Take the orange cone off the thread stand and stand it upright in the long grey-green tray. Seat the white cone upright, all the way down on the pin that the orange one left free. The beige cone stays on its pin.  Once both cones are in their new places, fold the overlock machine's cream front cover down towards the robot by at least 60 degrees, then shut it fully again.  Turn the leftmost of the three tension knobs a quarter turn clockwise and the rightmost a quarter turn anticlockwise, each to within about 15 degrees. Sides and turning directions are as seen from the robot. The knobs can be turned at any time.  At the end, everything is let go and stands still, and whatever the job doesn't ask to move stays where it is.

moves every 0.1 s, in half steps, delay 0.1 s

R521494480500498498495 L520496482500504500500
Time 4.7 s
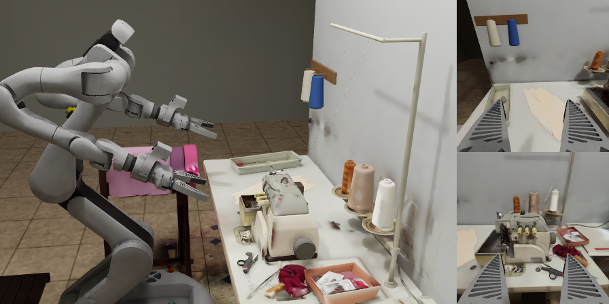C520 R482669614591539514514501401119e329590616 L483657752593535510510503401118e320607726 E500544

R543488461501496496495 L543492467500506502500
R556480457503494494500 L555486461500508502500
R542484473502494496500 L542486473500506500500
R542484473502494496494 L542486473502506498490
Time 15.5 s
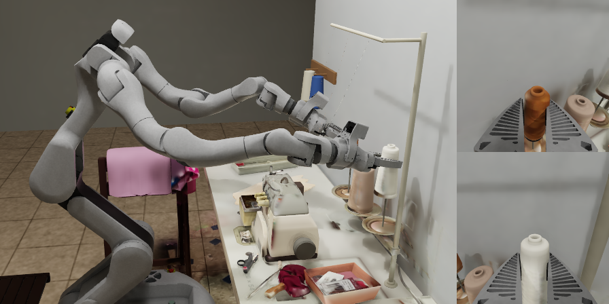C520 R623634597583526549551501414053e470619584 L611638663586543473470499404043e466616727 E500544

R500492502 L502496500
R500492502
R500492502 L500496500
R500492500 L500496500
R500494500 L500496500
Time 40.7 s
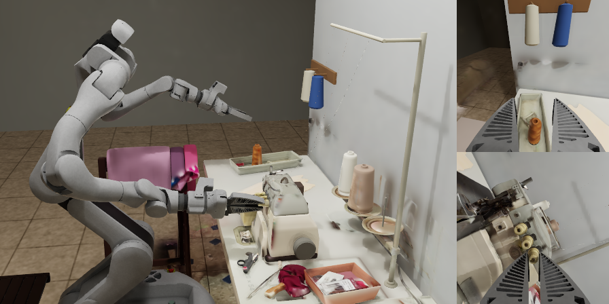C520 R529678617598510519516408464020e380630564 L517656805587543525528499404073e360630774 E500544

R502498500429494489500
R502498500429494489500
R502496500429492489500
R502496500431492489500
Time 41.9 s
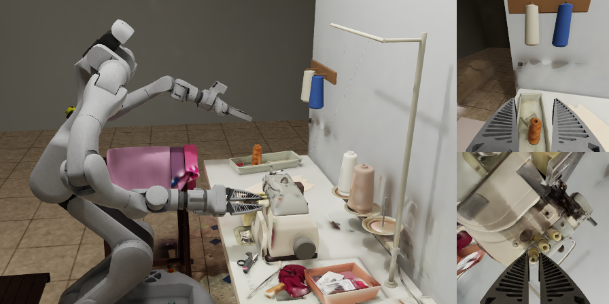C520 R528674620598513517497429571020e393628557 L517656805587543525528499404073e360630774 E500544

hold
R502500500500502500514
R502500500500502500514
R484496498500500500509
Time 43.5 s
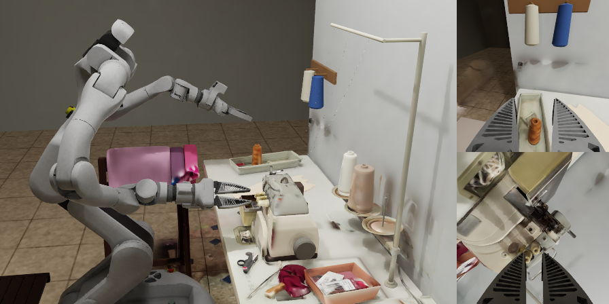C520 R518674632598513517497429570032e383633564 L517656805587543525528499404073e360630774 E500544

R518504518
R523504511
R520504505
R516506502
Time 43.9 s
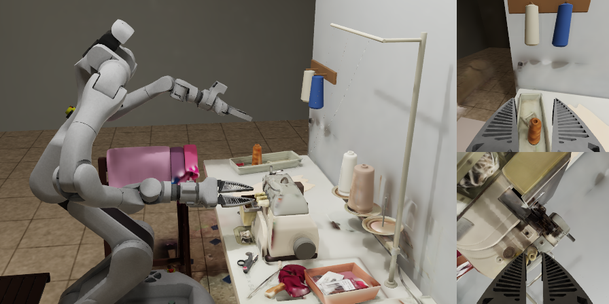C520 R521674635598512517496429571032e384636567 L517656805587543525528499404073e360630774 E500544

R514506502
R512504502
R512504502
R512506500e496508512
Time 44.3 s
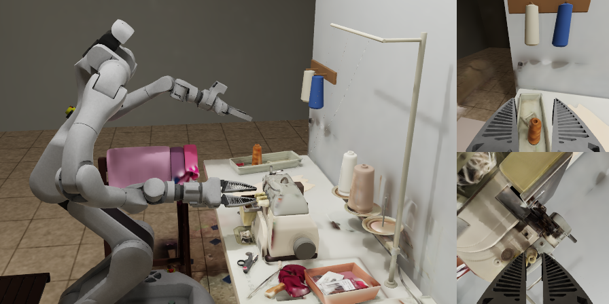C520 R524674636598512517496429571032e385637568 L517656805587543525528499404073e360630774 E500544

R510506499e494508511
R504508501
R502508500
R502506498502500500495
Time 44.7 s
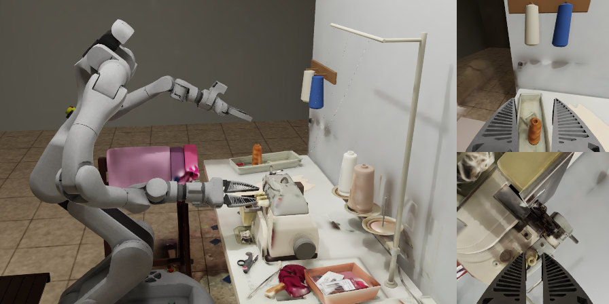C520 R526675636598512517496429571032e385638569 L517656805587543525528499404073e360630774 E500544

R502504498502500500495
R502500496500502500492
R502500496500502500492
R502498498500502500492
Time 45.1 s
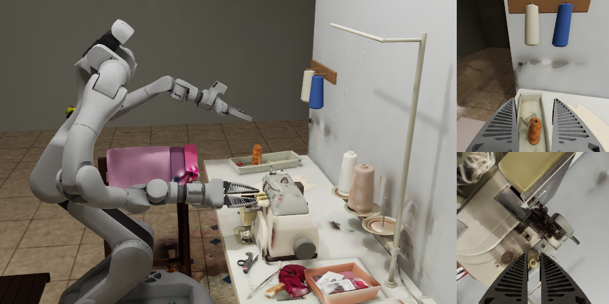C520 R526676636598513517497429570022e385638569 L517656805587543525528499404073e360630774 E500544

R500498500500500500492
R500498500500500500495
R500498500530504504495
R500496500559506510506
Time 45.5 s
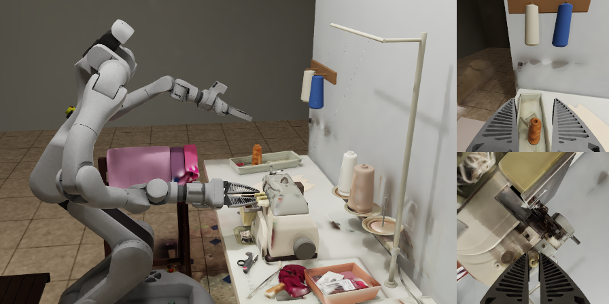C520 R526676636598513517497426568020e385638569 L517656805587543525528499404073e360630774 E500544

R500496500571508511500
R500496500571508511500
R500496498569508511500
R500496498569508513500
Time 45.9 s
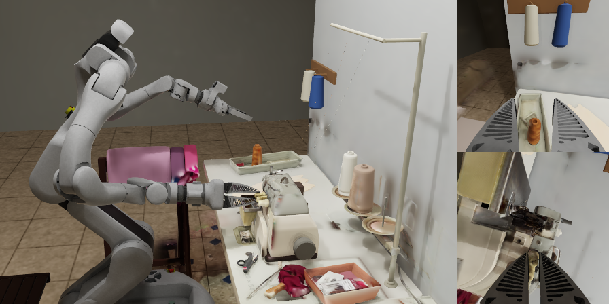C520 R526676635598512519507403525020e382639571 L518656805587543525528499404073e360630774 E500544

R500496498571508513500e459500525
R500496498571508513500e458500531
R498498498571508511500
R498496498571508511500
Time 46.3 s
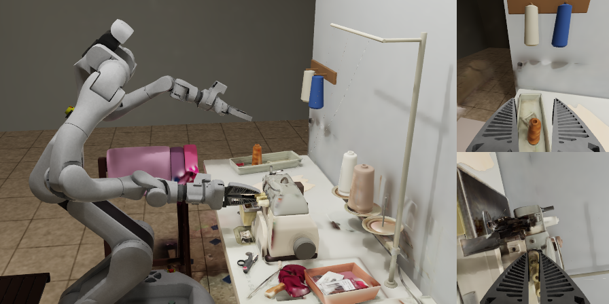C520 R526677633597511519516405474020e376639575 L517655805587542525528499404073e360630774 E500544

R500496498571508511500
R500496498571508511500
R500498498542504505500
R500498498512502502500
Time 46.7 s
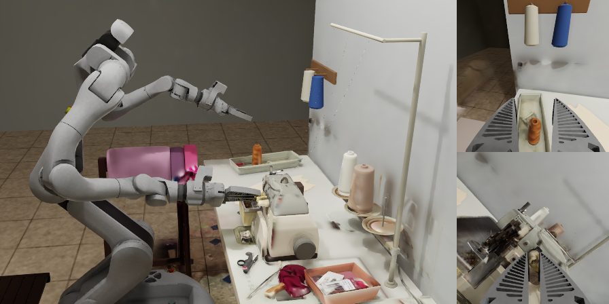C520 R526679633598510519520428433020e371639580 L517655805587542525528499404073e360630774 E500544

hold
hold
hold
hold
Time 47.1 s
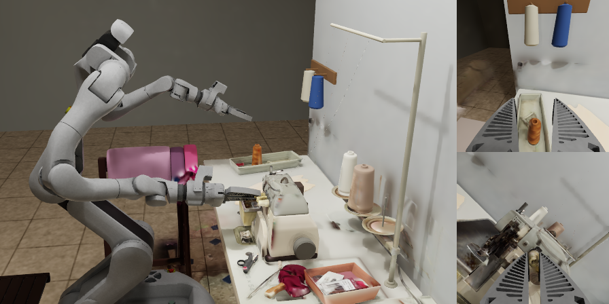C520 R526679633598510519521430431020e371639581 L518655805587542525528499404073e360630774 E500544

R500498498502500500514
R498498498502500500513
R480500497500500500509
R464502497
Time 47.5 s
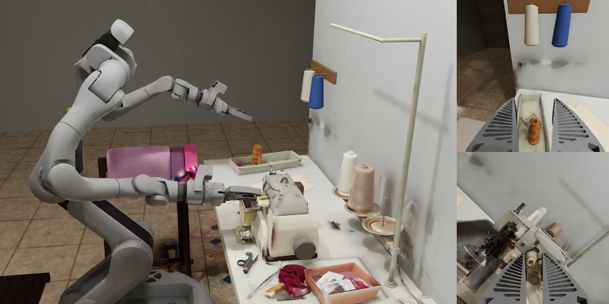C520 R526678632598509519520431431031e370639580 L518656805587543525528499404073e360630774 E500544

R458500497
R458500497
R468508498494496503500
R478514497487494504500
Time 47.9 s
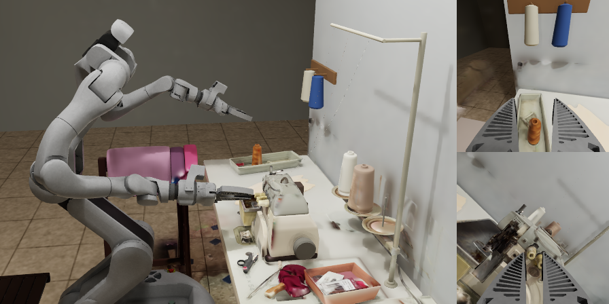C520 R519677631598510519520430431032e366634578 L518656805587543525528499404073e360630774 E500544

R487524494475492509506
R489532495468490512506
R491534493466490512508
R493534491464488512505
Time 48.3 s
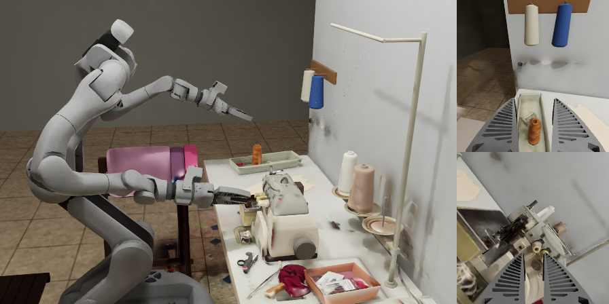C520 R517681630596518521527421445038e366631574 L518656805587543525528499404073e360630774 E500544

R493534491462488513507
R493532489462490513505
R493532491464490514507
R497530492464488512505
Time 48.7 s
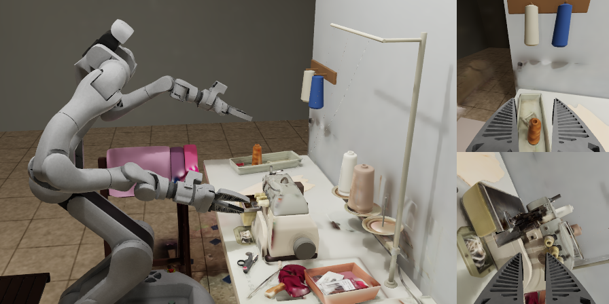C520 R515687629592532522538413468046e370628567 L518656805587543525528499404073e360630774 E500544

R497530490464488512507
R497528490464490512505e539500477
R503524490466490510506e542506483
R509524489471492508500
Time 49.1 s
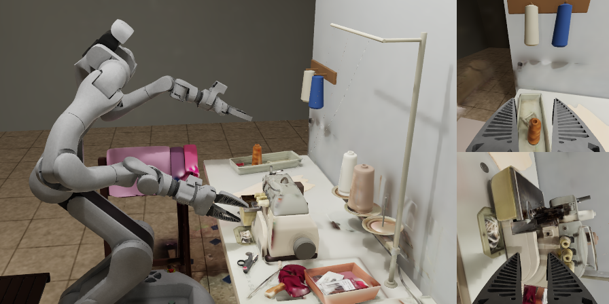C520 R514693628587545520547412493053e377628562 L518656805587543525528499404073e360630774 E500544

R523520493479494505500
R537516497486496502500
R544514500492498501500
R546512502
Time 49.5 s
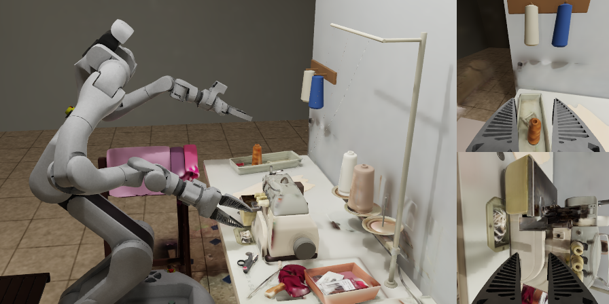C520 R518697627584551517551414506056e384630562 L518656805587543525528499404073e360630774 E500544

R536508505
R526512505
R518518504
R511518505
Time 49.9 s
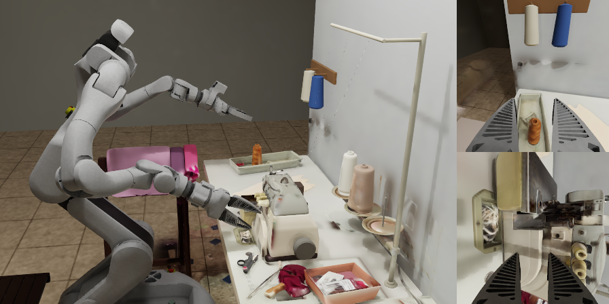C520 R524698627585551516550414507056e388634564 L518656805587543525528499404073e360630774 E500544

R503518504
R500518502
R498518502
R498516502
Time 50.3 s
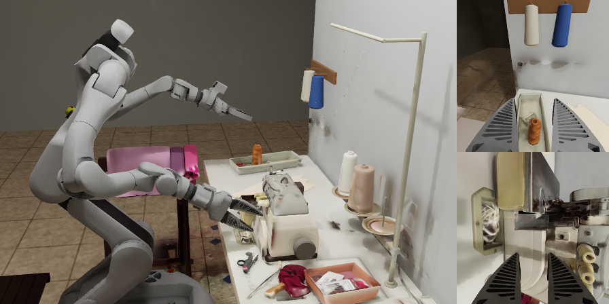C520 R526700628585551516550414507056e389636565 L518656805587543525528499404073e360630774 E500544

R498516504
R498514504
R500514502
R500514502
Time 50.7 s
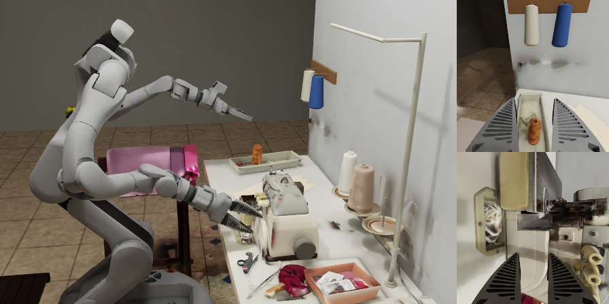C520 R525702628585551516550414507056e389636565 L518656805587543525528499404073e360630774 E500544

R498512502
R498510504
R498510504
R496508503
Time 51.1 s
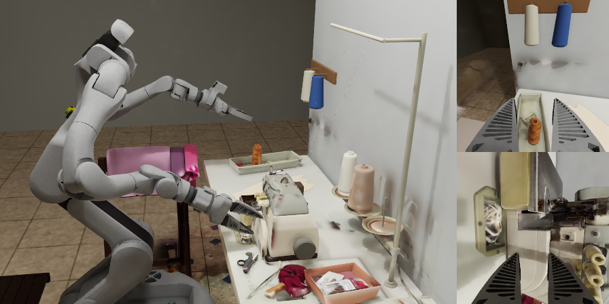C520 R526703628585551516550414507057e389636566 L518656805587543525528499404073e360630774 E500544

R496508501
R496508501
R496508501
R496508501
R496508501
R498506502
R498506502
R498506502
R496506501
R496506501
R494508501
R490508501
R486508500
R480510499
R476508497
R474508497
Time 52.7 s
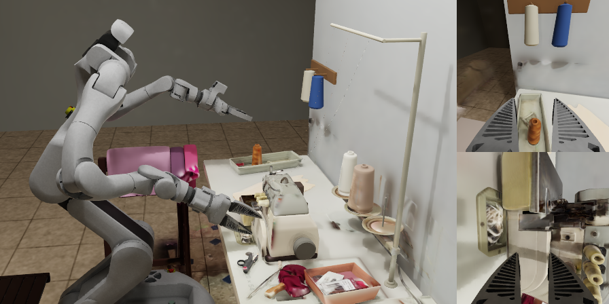C520 R524703628585550516550414507058e388636565 L518656805587543525528499404073e360630774 E500544

R474510497
R476510495
R478512495
R484512496
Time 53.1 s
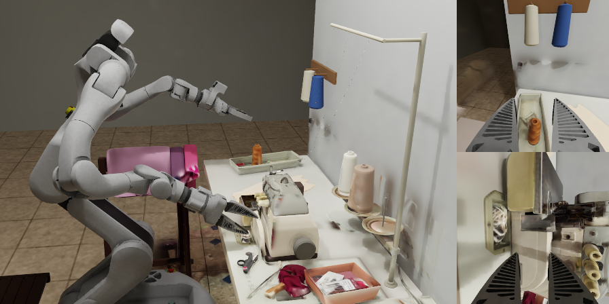C520 R521702628585550517550413507058e386634565 L518656805587543525528499404073e360630774 E500544

R486512496
R484512496
R480512495
R480512495
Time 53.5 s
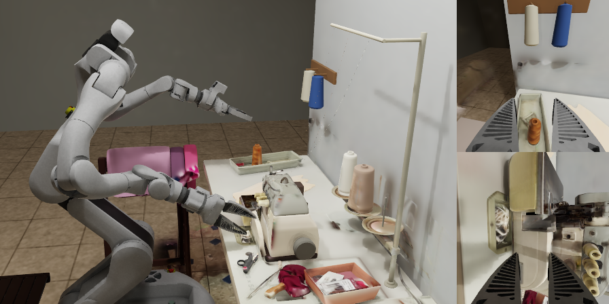C520 R520703627585550517549413507058e385633564 L518656805587543525528499404073e360630774 E500544

R486512496
R490512497
R492512497
R492512497
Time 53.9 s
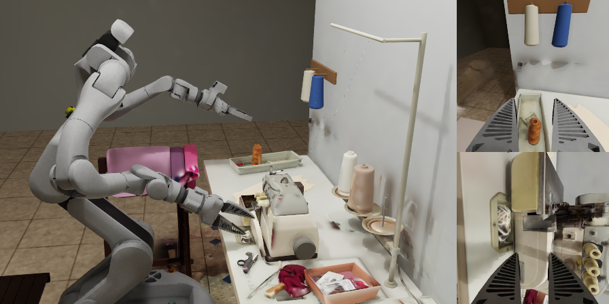C520 R519703627585550517549413507058e384633564 L518656805587542525528499404073e360630774 E500544

R492512497
R492512497
R492512497
R492512497
R492512497
R492512497
R492512497
R492512497
R492512497
R496500498
R502488498
R510482499
R520478499
R531488496
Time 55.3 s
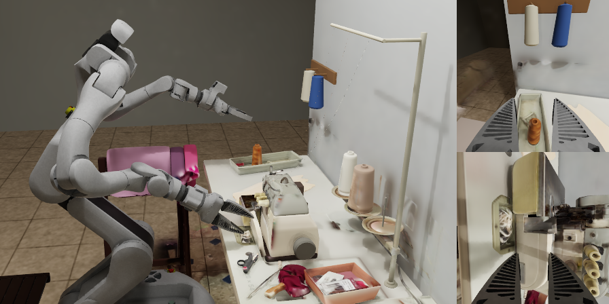C520 R519702628583553517552415507057e385633564 L518656805587542525528499404073e360630774 E500544

R537500497
R515508496499502496495
R492506497500502498495
R475508493500500500492
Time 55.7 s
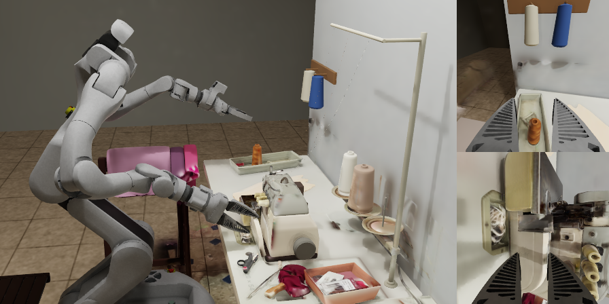C520 R522702628585551516550414507054e387634564 L518656805587542525528499404073e360630774 E500544

R467510492500500502492
R463516491500500502492
R461520491499502504492
R461524491499502504492
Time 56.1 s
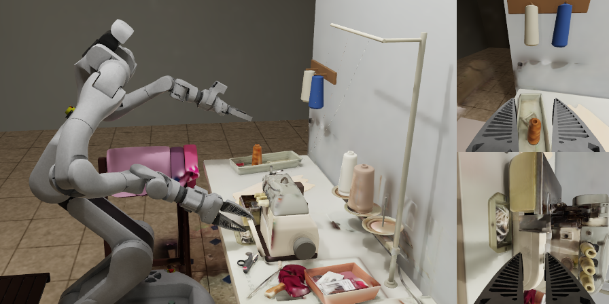C520 R517701627586549517548413507042e383632564 L518655805587542525528499404073e360630774 E500544

R461528491499500506492
R471528492499500506494
R483514494
R489506495
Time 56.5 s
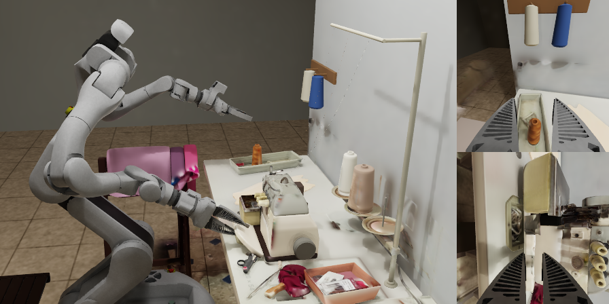C520 R512706626584552517551414507033e380630563 L518655805587542525528499404073e360630774 E500544

R489508495
R490506497
R492504497
R492506497
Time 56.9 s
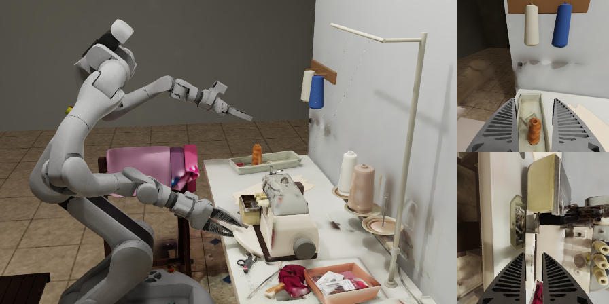C520 R510707626584551517551414507032e379630563 L518655805587542525528499404073e360630774 E500544

R494506497
R492506497
R494504497
R496504499
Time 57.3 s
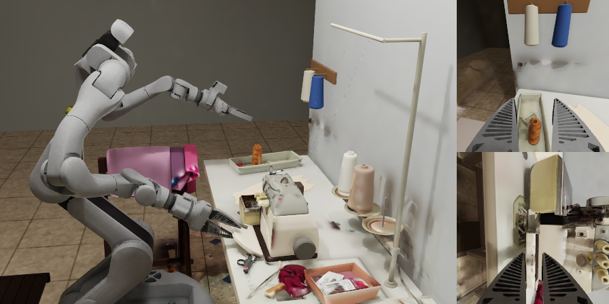C520 R508708625584551517551414507032e378629563 L518655805587542525528499404073e360630774 E500544

hold
hold
R502496498
R502496498
R502498498
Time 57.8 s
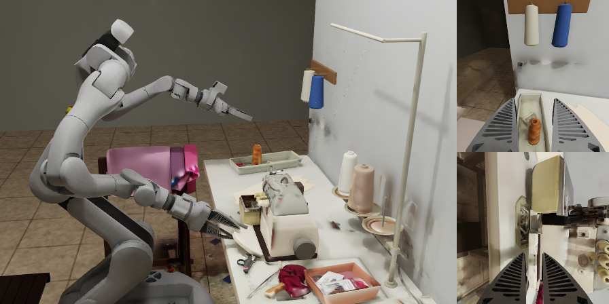C520 R508709625584552517551414507032e378629563 L518655805587542525528499404073e360630774 E500544

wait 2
R508486499
R514472500
R518468500499500496500
R520468501499500494500
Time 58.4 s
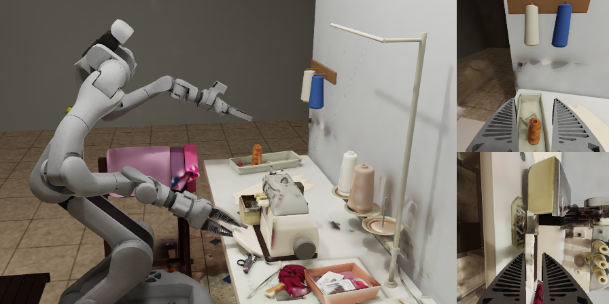C520 R509706626584551517551414507032e378629563 L518655805587542525528499404073e360630774 E500544

R524472501501502492500
R528470502502500488500
R530470500502500486500
R530476502502500486500
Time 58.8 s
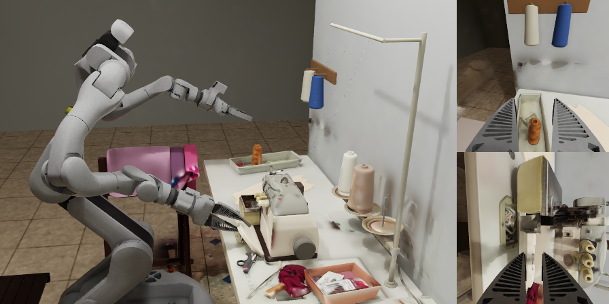C520 R513701626587546517546411506032e379630563 L518655805587542525528499404073e360630774 E500544

R530480504502500486500
R531482506502500486500
R531486508502500486500
R531486508502500484500
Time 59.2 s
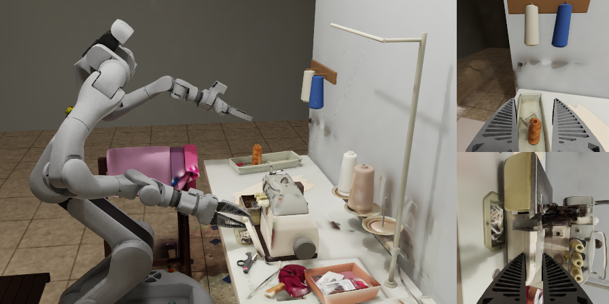C520 R518697627591538517538407505032e379632565 L518655805587542525528499404073e360630774 E500544

R533488508504500486500
R531490508503500488500
R524494505501500492500
R518498504
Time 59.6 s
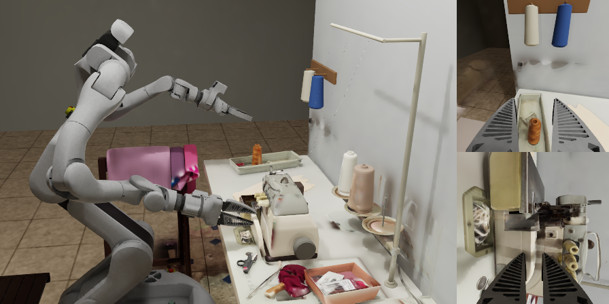C520 R523695627594529518529404504032e380636569 L518655805587542525528499404073e360630774 E500544

R518498504501500496500
R515498506
R511498505
R511498505
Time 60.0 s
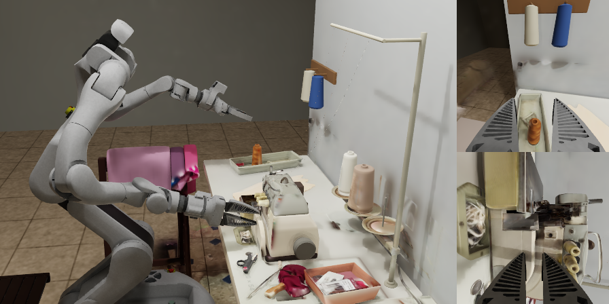C520 R525695628595528517527404504032e381638570 L518655805587542525528499404073e360630774 E500544

R512500503
R512500503
R510500503
R510502503
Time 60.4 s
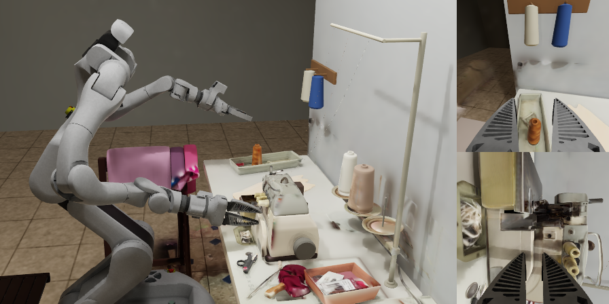C520 R527694628595527518527404504032e382638571 L518655805587542525528499404073e360630774 E500544

R507502505
R506502503
R502500502
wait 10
R482494500
R460486495
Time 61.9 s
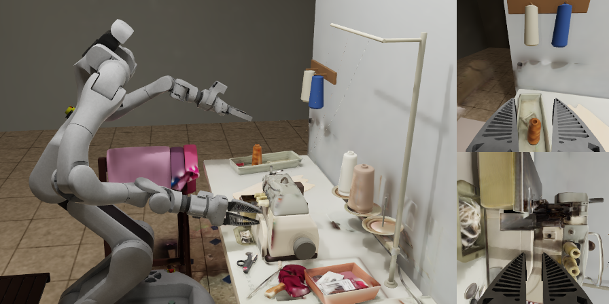C520 R527694628595527518527404503031e382638570 L518655805587542525528499404073e360630774 E500544

R455484490
R461486489
R469482490500500500508
R473478489500500500508
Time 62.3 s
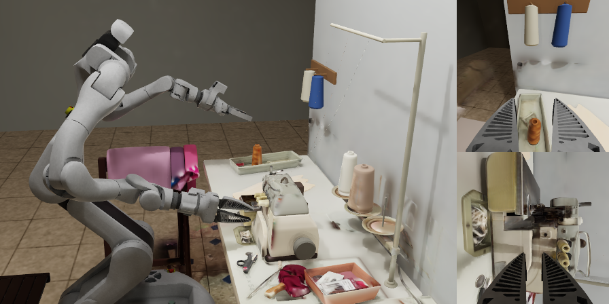C520 R519691627595527518527404503033e377633568 L518655805587542525528499404073e360630774 E500544

R473474489498500500518
R475472489498500500514
R473458487500500500528
R468450484500500500522
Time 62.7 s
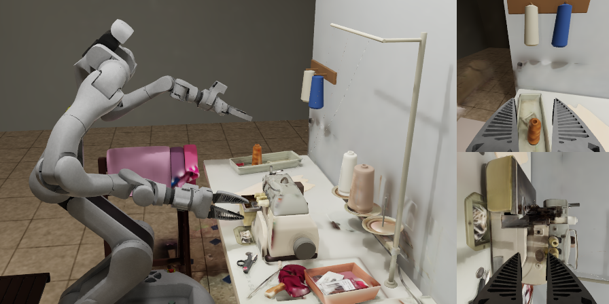C520 R515685626595527518527404503055e375628564 L518655805587542525528499404073e360630774 E500544

R475474491500500502512
R486500496
R499504496
R501502496
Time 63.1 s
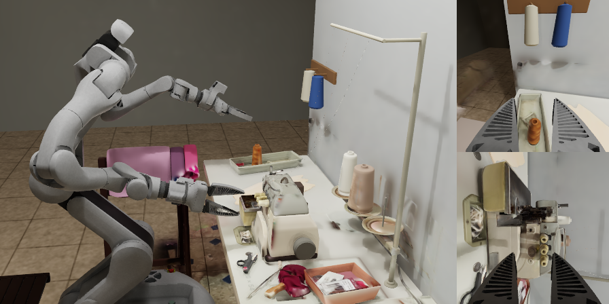C520 R511680624595527519527404503071e373623561 L518655805587542525528499404073e360630774 E500544

R501502496
R502502496
R502502498
hold
hold
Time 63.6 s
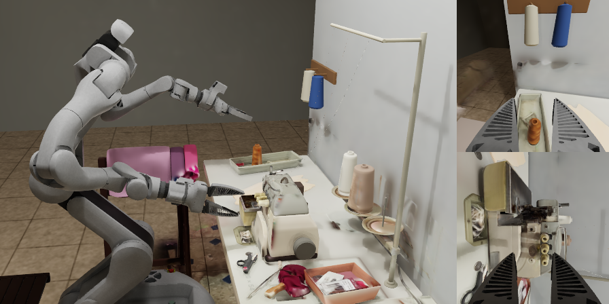C520 R511680624595527518527404503071e373623561 L518655805587542525528499404073e360630774 E500544

hold
hold
hold
hold
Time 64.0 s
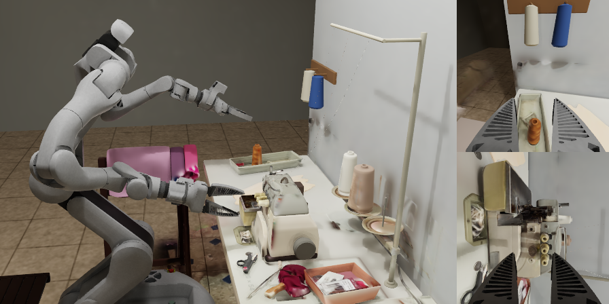C520 R511680624595527518527404503071e373623561 L518655805587542525528499404073e360630774 E500544

hold
hold
hold
hold
